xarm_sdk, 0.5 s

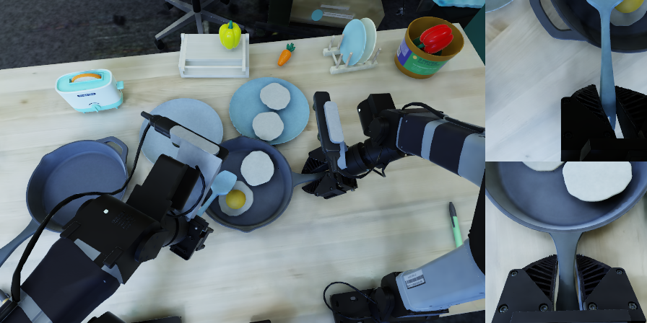R 273 -145 23, 2 66 -75, 100 -9 -4, 21. L 193 107 77, 21 -16 -96, -61 -79 0, 17. Camera 58 25 655, 41 -5 -91, -13 -99 0
right.set_servo_cartesian([273.4, -145.0, 22.7, -176.6, -40.9, 82.7])
right.set_gripper_position(192)
left.set_servo_cartesian([192.8, 107.2, 76.7, -180.0, -15.5, -37.9])
left.set_gripper_position(152)

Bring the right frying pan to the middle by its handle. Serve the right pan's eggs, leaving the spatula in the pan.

right.set_servo_cartesian([272.1, -143.2, 23.1, -176.5, -41.0, 83.0])
right.set_gripper_position(0)
left.set_servo_cartesian([201.8, 103.1, 57.4, -179.4, -17.1, -37.0])
left.set_gripper_position(0)
